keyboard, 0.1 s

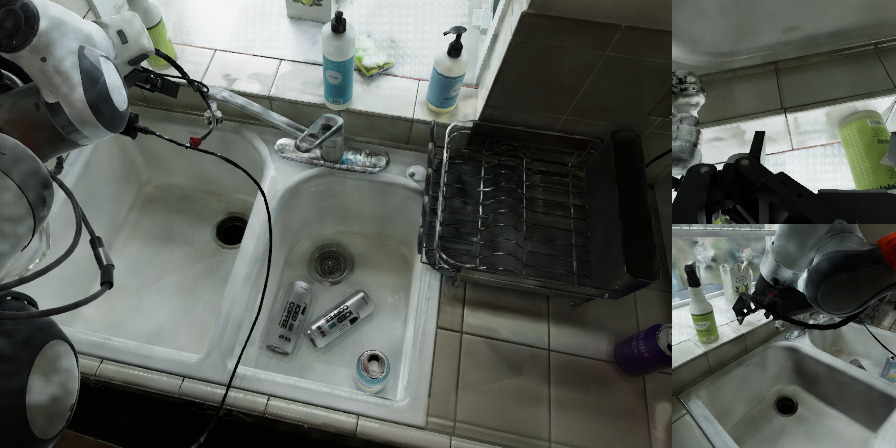R -342 637 642, 9 82 57, -93 -13 34, 88. Camera 828, 0 88 47, 100 0 0

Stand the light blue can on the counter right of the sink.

> d8 f4 s11 k2 e3 j1
